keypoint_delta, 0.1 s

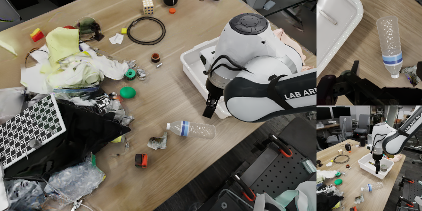R 174 620 313, -1 100 -2, -37 -2 -93, 84. Camera 826, 0 89 45, 100 0 0

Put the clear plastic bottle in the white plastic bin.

R471531482491499508511503501
